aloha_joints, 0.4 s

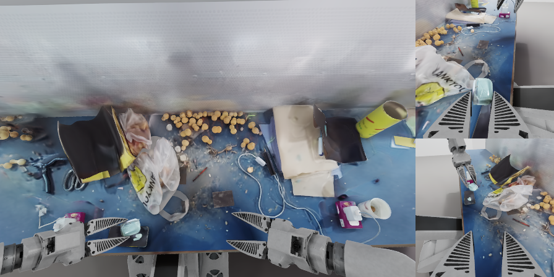R joints -113 -74 32 -113 38 -25 70, 166 -247 182, 24 70 -67, 95 -30 2, 64. L joints 70 78 21 -128 -43 37 -46, 177 108 111, 19 -65 -73, -97 -24 -3, 44. Base. Camera 174 -167 786, 43 -2 -90, -4 -100 0
[1.228, 1.355, 0.375, -2.230, -0.743, 0.653, -0.806, 0.36, -1.973, -1.295, 0.561, -1.964, 0.661, -0.437, 1.226, 0.53, 0.000, 0.000, 0.000]

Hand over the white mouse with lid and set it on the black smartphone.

[1.638, 1.509, 0.082, -2.142, -0.809, 0.445, -0.761, 0.31, -2.149, -1.205, 0.764, -2.014, 0.651, -0.487, 1.232, 0.54, 0.000, 0.000, 0.000]
